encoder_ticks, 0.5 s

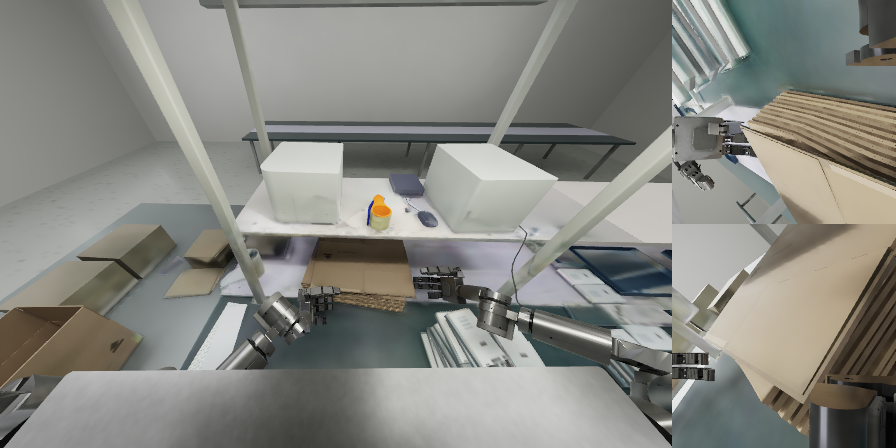R joints -85 52 -144 88 -8 -41 -21, 508 -369 147, 31 95 -3, -8 5 100, 121, tips -60 -30 152, -100 -165 147, -77 -189 142, -6 -90 64. L joints -96 -104 -52 81 30 -71 45, 406 6 168, 32 -95 4, 13 0 -99, 128, tips -62 47 147, -95 192 126, -73 218 119, -11 105 32. Torso joints 45. Base. Camera 56 1 860, 76 0 -65, -1 -100 0
1085,2636,412,3046,1958,1585,1807,121,-60,-30,152,-100,-165,147,-77,-189,142,-6,-90,64,956,864,1457,2973,2393,1245,2561,128,-62,47,147,-95,192,126,-73,218,119,-11,105,32,45,0,0,2048

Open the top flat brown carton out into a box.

1085,2636,412,3046,1958,1585,1807,124,-60,-30,152,-100,-165,147,-77,-188,143,-6,-90,64,931,816,1452,2895,2423,1267,2540,128,-62,47,147,-94,191,126,-73,218,120,-11,105,32,45,0,0,2048
